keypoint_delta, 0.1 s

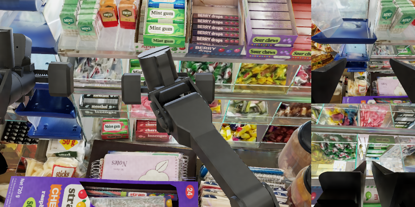R 25 688 508, 0 62 79, -100 0 -1, 10. L -242 624 482, 6 64 76, 100 -2 -7, 86. Camera 1061, 0 84 54, 100 0 0

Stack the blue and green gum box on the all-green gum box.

R514446485505492506496492506 L500500500
